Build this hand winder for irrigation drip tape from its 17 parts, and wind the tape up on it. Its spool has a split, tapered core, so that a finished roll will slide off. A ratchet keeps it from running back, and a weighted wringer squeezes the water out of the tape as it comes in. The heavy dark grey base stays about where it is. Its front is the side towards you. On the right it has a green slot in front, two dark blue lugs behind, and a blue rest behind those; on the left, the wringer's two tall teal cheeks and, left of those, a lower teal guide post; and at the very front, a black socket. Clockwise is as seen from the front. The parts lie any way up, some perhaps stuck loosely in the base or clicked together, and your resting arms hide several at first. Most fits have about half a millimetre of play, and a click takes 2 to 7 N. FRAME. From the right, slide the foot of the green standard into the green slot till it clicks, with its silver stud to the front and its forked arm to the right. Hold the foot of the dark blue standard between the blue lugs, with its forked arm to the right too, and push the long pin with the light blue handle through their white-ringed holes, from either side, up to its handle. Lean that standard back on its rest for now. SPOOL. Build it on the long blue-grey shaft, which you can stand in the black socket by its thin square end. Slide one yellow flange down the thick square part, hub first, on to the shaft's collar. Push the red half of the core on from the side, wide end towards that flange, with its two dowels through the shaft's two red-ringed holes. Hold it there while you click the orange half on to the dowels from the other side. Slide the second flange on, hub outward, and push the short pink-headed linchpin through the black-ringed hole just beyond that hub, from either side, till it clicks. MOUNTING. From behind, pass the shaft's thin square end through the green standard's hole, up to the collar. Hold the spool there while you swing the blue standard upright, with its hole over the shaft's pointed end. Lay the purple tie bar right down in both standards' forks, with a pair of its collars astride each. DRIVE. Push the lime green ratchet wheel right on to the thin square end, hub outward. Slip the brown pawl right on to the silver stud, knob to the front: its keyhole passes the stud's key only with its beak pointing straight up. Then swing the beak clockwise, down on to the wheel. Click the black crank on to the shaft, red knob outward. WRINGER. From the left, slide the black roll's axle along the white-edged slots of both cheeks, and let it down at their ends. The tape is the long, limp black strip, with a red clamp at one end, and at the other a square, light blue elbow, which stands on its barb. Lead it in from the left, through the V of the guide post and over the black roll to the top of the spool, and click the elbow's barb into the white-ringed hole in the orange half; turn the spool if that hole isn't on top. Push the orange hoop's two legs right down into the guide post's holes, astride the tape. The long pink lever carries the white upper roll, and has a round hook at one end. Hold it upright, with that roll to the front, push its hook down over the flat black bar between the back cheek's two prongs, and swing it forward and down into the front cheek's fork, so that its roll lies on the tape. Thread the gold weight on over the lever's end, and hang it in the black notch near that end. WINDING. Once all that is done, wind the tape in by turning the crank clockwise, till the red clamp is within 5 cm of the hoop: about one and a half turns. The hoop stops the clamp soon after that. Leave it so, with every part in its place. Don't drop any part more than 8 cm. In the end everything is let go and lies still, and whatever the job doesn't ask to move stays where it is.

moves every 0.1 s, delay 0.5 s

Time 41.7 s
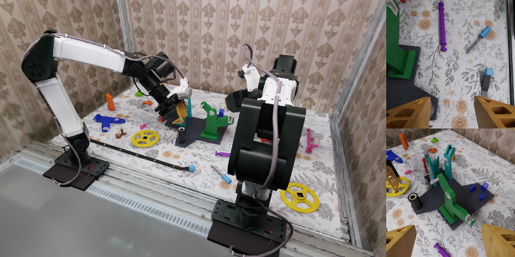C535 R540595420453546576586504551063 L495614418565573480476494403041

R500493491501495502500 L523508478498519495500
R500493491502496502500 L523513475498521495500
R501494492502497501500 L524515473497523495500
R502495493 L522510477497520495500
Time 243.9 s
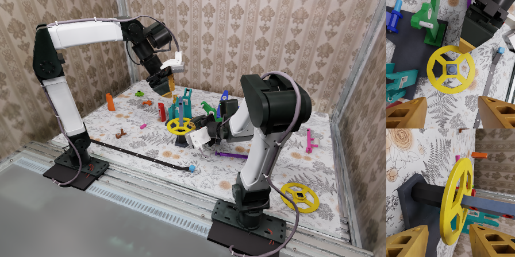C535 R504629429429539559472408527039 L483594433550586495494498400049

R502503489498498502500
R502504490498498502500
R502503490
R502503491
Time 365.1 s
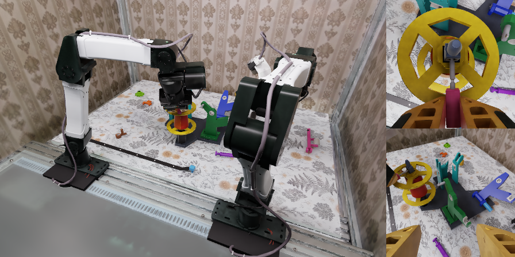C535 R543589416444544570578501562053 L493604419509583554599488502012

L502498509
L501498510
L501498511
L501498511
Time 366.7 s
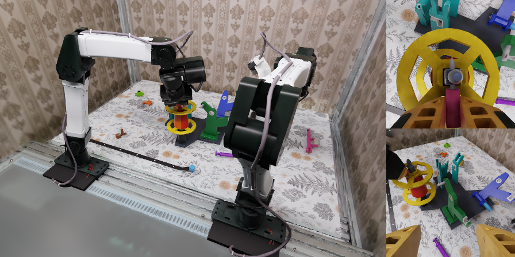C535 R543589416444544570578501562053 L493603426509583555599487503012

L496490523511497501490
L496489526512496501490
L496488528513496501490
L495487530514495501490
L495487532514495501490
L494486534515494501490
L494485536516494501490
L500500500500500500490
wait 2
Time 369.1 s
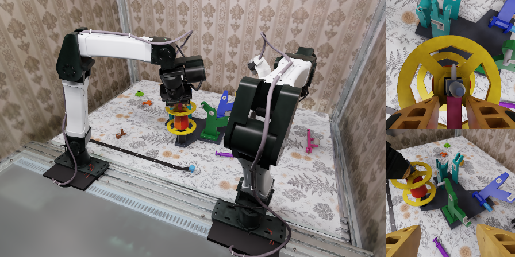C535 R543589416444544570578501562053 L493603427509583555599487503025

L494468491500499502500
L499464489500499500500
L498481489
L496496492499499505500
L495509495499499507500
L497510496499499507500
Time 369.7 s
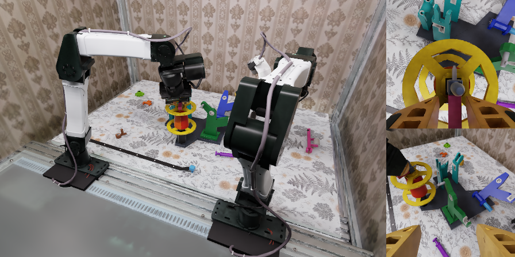C535 R543589416444544570578501562053 L493599427510582556599486503025

L499510496499498506500
L499510496499498506500
L500508496499499504500
L500504497
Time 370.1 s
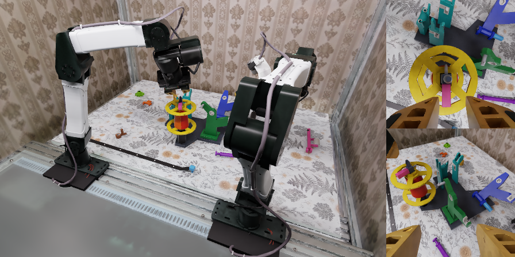C535 R543589416444544570578501562053 L493590425514581557598482502025

hold
hold
hold
hold
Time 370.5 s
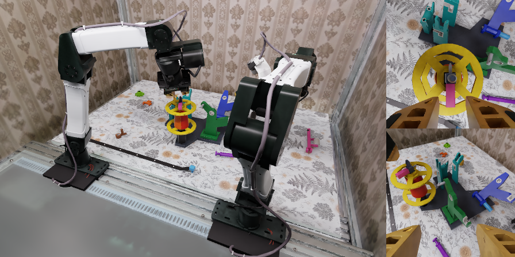C535 R543589416444544570578501562053 L493592425510582556599486503025

hold
hold
L512497499495503493500
L524494499491505487500
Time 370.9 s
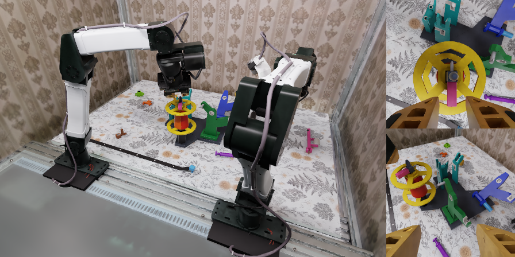C535 R543589416444544570578501562053 L492592425508582556599487504025

L535489501489508481500
L542482504488511476500
L544473510489513473500
L545464511491515470500
L544454512494517468540
L543447511496518466540
L540442512499519466532
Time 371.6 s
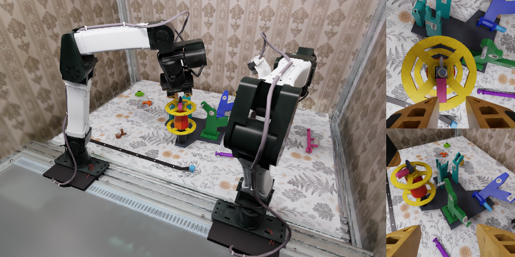C535 R543589416444544570578501562053 L497593424515585551598482501025

L538439513502519467511
L534436513505520467506
L531433513508520467500
L526427513511520467500
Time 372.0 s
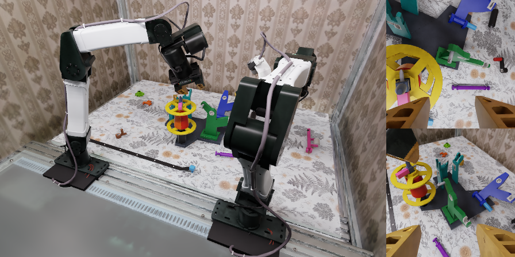C535 R543589416444544570578501562053 L506588428536584541592462496054

L522424512513520467500
L518421510515520467500
L514418508518520467500
L510424507520521467500
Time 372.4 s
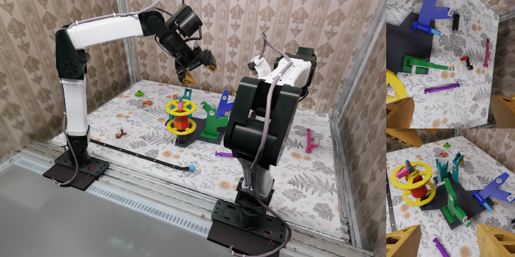C535 R543589416444544570578501562053 L515577434559573534580442485074

L507429507522522468500
L503451510524523472500
L500468512526525474500
L494486511528526476500
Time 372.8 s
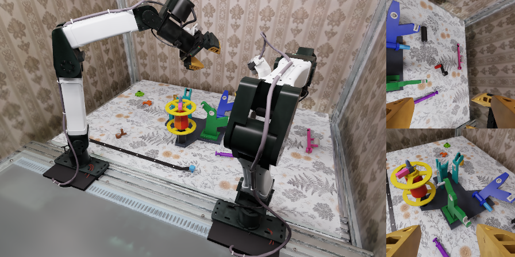C535 R543589416444544570578501562053 L520564439577556530563428471074

L489491508530527476500
L491477499527523477500
L486471494529522476500
L480471493531522475500
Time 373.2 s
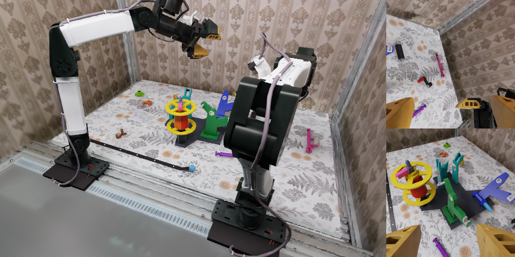C535 R543589416444544570578501562053 L521557445590538523544423454074

L479474493527519478500
L475482495527518479500
L473484490529519479500
L474485488527518481500
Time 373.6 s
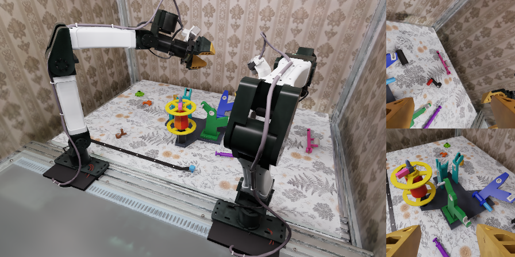C535 R543589416444544570578501562053 L519569452595530512531427439074

L470486487528517480500
L467486484530518479500
L467487483529517480500
L465489481529516481500
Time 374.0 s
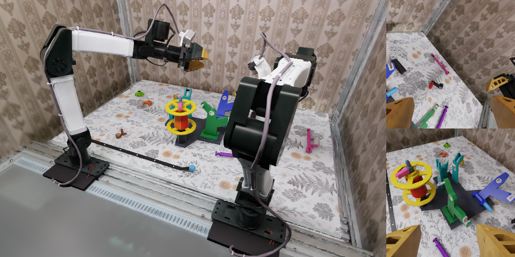C535 R543589416444544570578501562053 L514574454598520502516434426074

L463490478531517480500
L463491477530516482500
L462493476530516482500
L461495473531516482500
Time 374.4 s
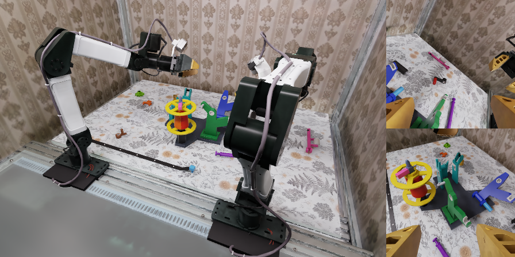C535 R543589416444544570578501562053 L506582454599514494503443418074

L460497472530515482500
L460501471529515483500
L461503471529514484500
L462505471528513485500
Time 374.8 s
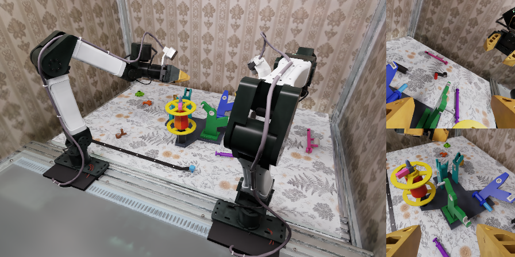C535 R543589416444544570578501562053 L497589452599508485490456411074

L464509472527512486500
L466512473526511486500
L474515478523510488500
L481519483520508490500
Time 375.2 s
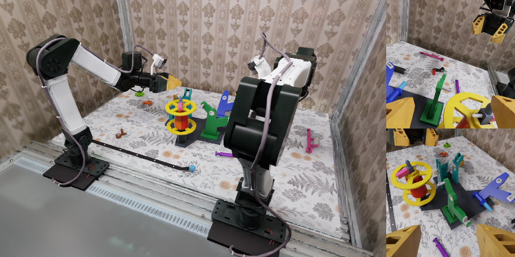C535 R543589416444544570578501562053 L488595448597503478479469407074

L487522488516506492500
L489523490513504493500
L492521490512503494500
L493517490511503494500
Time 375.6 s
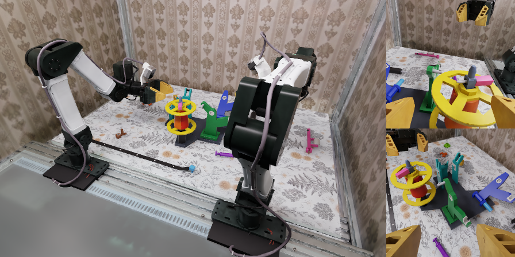C535 R543589416444544570578501562053 L479602443596500472472484405074

L493508490511503494500
L496505489510503494500
L497503488510503495500
L498505488508502496500
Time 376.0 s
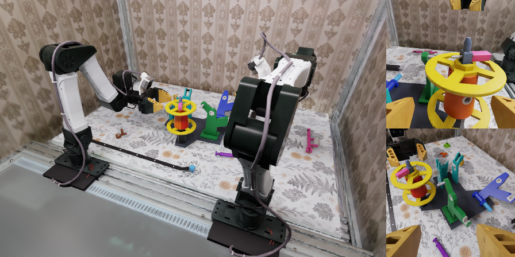C535 R543589416444544570578501562053 L478612442595499469470488405074

L499505487507503496500
L499505487507503496500
L499504488506502496500
L499502487506502497500
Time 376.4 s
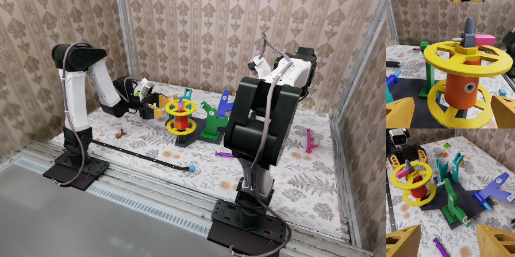C535 R543589416444544570578501562053 L478617442595499469469491405074

L499501488506502497500
L497500490505502497500
L496499492505501497500
L495499493505501497500
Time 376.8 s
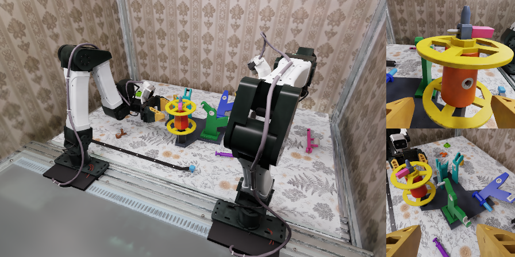C535 R543589416444544570578501562053 L479619440594499467467491406074

L495498493505501497500
L495498493505501497500
L496498494505501497500
L497497495505501497500
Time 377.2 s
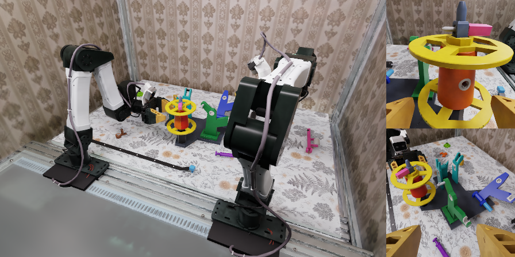C535 R543589416444544570578501562053 L480620439594499466466492406074

L498497497504501498500
L499498498
hold
hold
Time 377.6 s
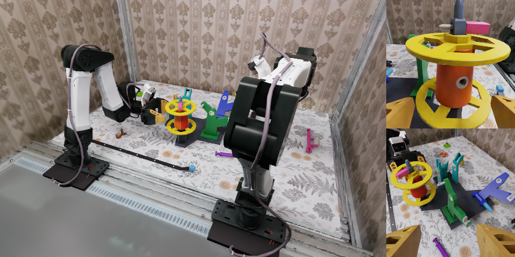C535 R543589416444544570578501562053 L480620438594498466466492406074

hold
L503499499
L506498500500499500500
L507498500
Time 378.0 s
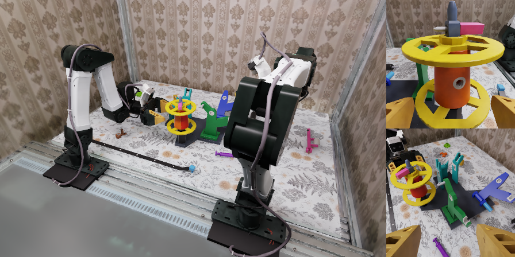C535 R543589416444544570578501562053 L479620438594498466466497406074

L509498501
L510498502
L510498503
L511498504500497500500
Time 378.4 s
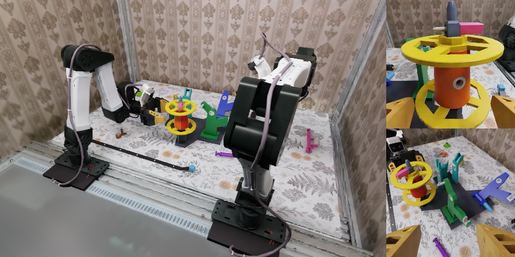C535 R543589416444544570578501562053 L479620437594498466466497406074

L511498505500497501500
L511498506500497501500
L512498506499497501500
L513496506500497500500
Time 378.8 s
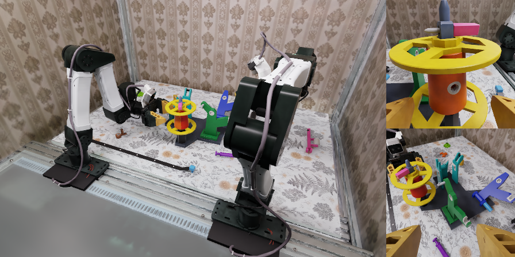C535 R543589416444544570578501562053 L481620435593498464464498407074

L512495506500497499500
L512496506500497500500
L513497506500497500500
L512497506499497500500
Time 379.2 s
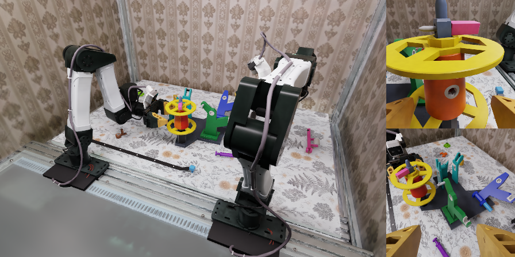C535 R543589416444544570578501562053 L483621434593499464464497407074

L513497506499497500500
L513498506499497500500
L512499507499497501500
L513500506498497501500
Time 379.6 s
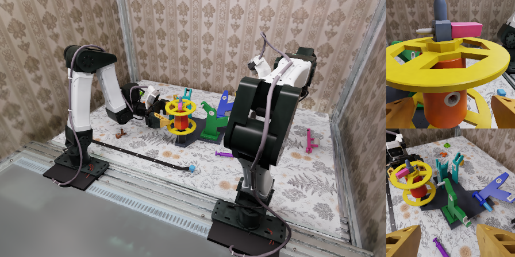C535 R543589416444544570578501562053 L485620433593498464464498407074

L513501506498497501500
L513500506498497501500
L512501505498498501500
L512502504498498501500
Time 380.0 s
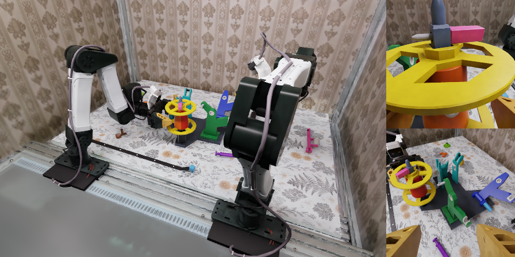C535 R543589416444544570578501562053 L487620432593498464464499407074

L511502503
L509502505498498502500
L507502507498498502500
L507502507498498501500
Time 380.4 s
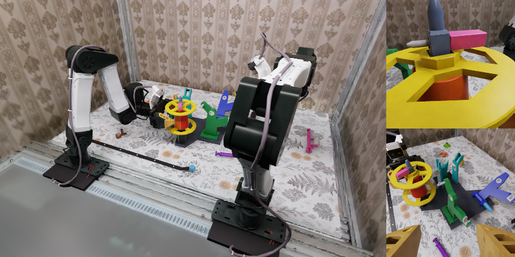C535 R543589416444544570578501562053 L490619431593498464464500407074

L506501507
L506501507
L505501506
L503501504
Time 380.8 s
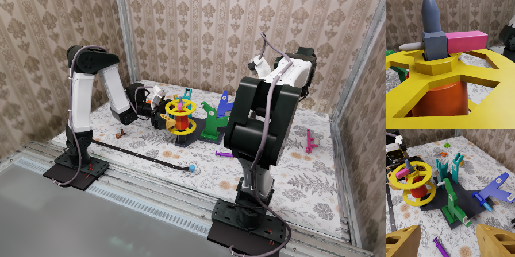C535 R543589416444544570578501562053 L491619430593498464464500407074

L502501502
hold
hold
L500501500498500501460
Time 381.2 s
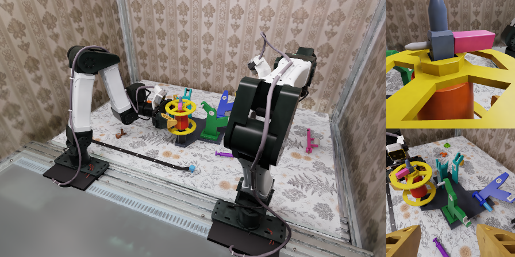C535 R543589416444544570578501562053 L492619431594498465465500406074

L500501500499500501460
L500501500499500501460
L499501499500501501460
L499501499500501501460
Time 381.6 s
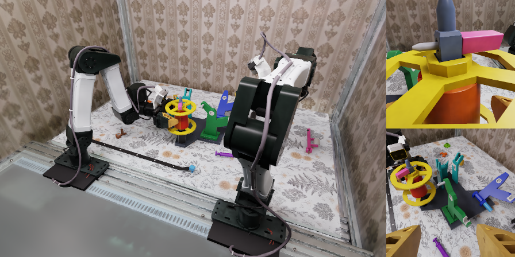C535 R543589416444544570578501562053 L493619432594498466466500406074

L499501499500501501460
hold
hold
hold
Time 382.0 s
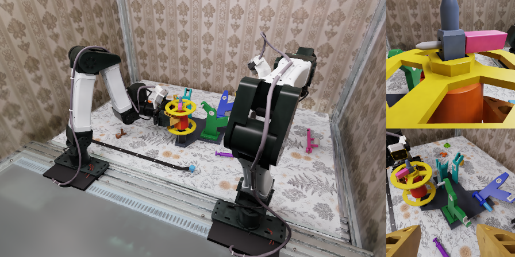C535 R543589416444544570578501562053 L493619433594498466466499406051

hold
L499497499
L499494499
L499493499
L499491498
L498489498
L498486499
L498484499
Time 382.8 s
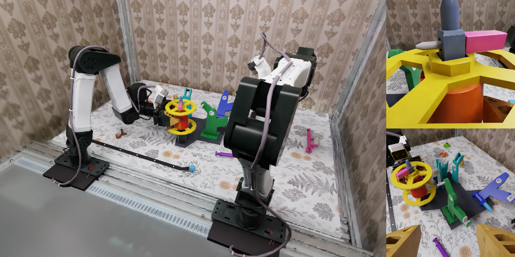C535 R543589416444544570578501562053 L493619433594498466466498406051

L498482498
L498479498501501497490
L500500500500500500490
hold
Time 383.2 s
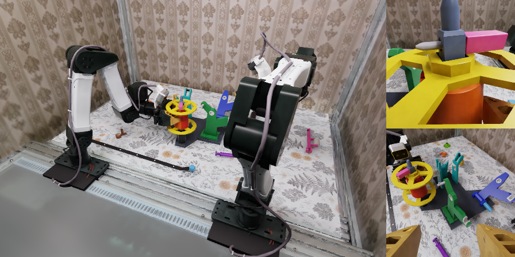C535 R543589416444544570578501562053 L493619433594500466466497406051

hold
hold
L500498499501501499508
L500498499
